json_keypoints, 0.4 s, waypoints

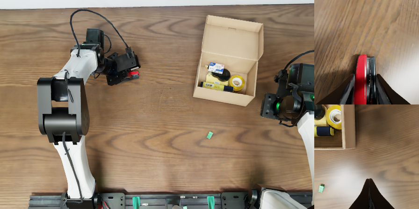R 272 -297 141, 29 -6 -95, -20 -98 -1, 0. L 447 150 24, 14 -55 -82, -97 -24 0, 28. Camera 28 37 895, 33 1 -95, -1 -100 -1
{"right": {"points": [237.0, -289.8, 255.3, 274.3, -286.8, 140.9, 270.3, -306.4, 140.8]}, "left": {"points": [430.0, 216.0, 122.9, 423.2, 144.5, 23.8, 469.9, 156.0, 24.0]}}

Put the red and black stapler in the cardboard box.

{"right": {"points": [237.3, -290.1, 255.3, 274.5, -286.8, 140.8, 270.5, -306.4, 140.7]}, "left": {"points": [426.3, 214.2, 114.4, 421.8, 145.4, 14.5, 457.2, 154.2, 13.5]}}
